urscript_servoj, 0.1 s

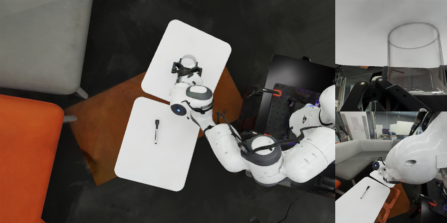R joints 51 83 -51 -108 14 154 102, 572 -185 58, 1 -78 -62, 100 1 1, 79. Camera 584 212 1453, 2 -9 -100, -97 -24 0
servoj([0.8922, 1.4519, -0.8903, -1.8768, 0.2362, 2.6938, 1.7834])
rq_move(27)

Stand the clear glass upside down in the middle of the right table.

rq_move(0)
